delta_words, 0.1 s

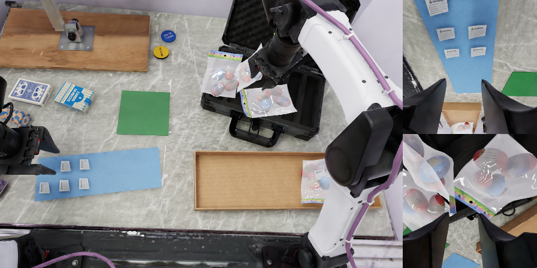R 204 564 410, 15 95 26, 65 10 -75, 37. L -279 603 191, 7 100 -1, -2 1 100, 46. Camera 707, 8 91 41, 100 -9 0

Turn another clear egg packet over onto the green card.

R left 7 down 14 away 10 tipaway 5 cw 1 tipleft 1 close 1 L right 0 tipaway 0 open 1
